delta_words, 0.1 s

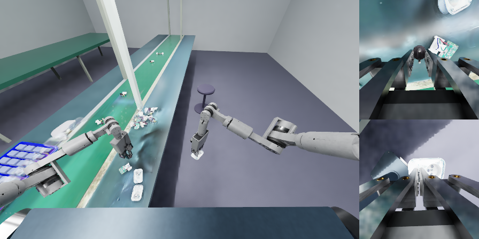R 101 694 396, -4 100 -1, 66 3 75, 1. L -343 742 412, -1 100 -1, -36 -1 -93, 22. Base. Camera 815, 0 70 71, 100 1 0

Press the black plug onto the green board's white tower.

R right 0 tipaway 0 close 1 L left 3 near 21 cw 11 close 6 B500500500
